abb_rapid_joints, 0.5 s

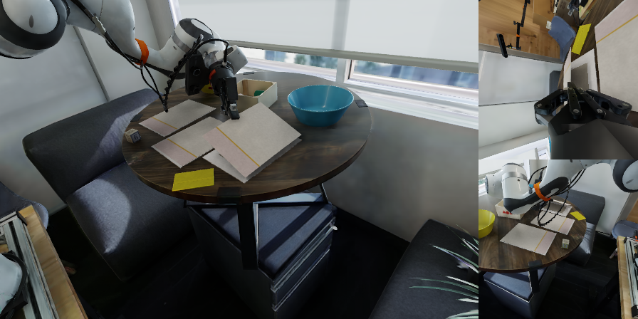R joints 17 56 -14 -64 -41 74 29, 614 -124 76, -48 -80 -36, 1 40 -92, 3. Camera 232 -584 382, 51 62 -60, 71 -69 -11
MoveAbsJ [17.0,56.0,-14.0,-63.9,-41.2,74.3,28.8], vmax, fine, tool0;
g_MoveTo 2.5;

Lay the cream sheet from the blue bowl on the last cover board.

MoveAbsJ [16.8,57.2,-13.4,-63.6,-41.5,74.3,27.9], vmax, fine, tool0;
g_MoveTo 0.4;
